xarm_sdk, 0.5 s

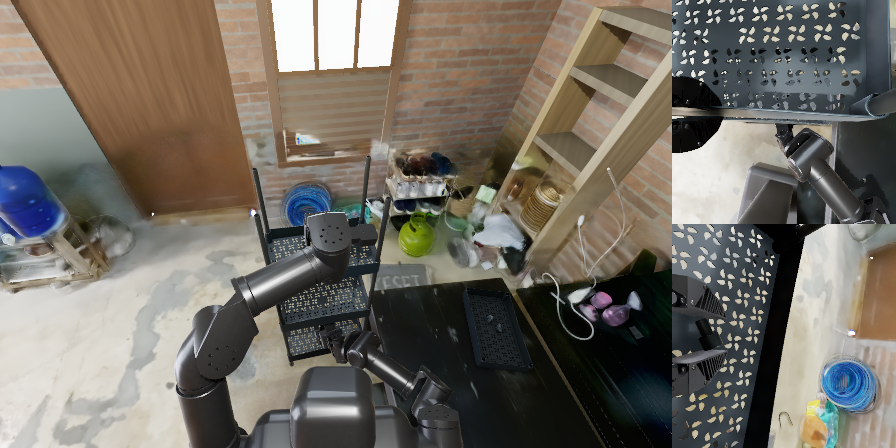R 516 26 662, 67 30 -68, 40 -91 0, 32. L 409 9 1201, 7 1 -100, -98 -17 -7, 4. Camera -91 13 1943, 69 -4 -73, -3 -100 2
right.set_servo_cartesian([515.6, 25.6, 662.2, 180.0, -47.3, 23.9])
right.set_gripper_position(292)
left.set_servo_cartesian([409.4, 9.3, 1201.3, -175.9, -0.1, -80.4])
left.set_gripper_position(32)

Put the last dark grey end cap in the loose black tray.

right.set_servo_cartesian([508.4, 21.1, 667.9, 179.9, -49.5, 24.0])
right.set_gripper_position(0)
left.set_servo_cartesian([409.4, 9.3, 1201.5, -175.9, -0.1, -80.4])
left.set_gripper_position(0)
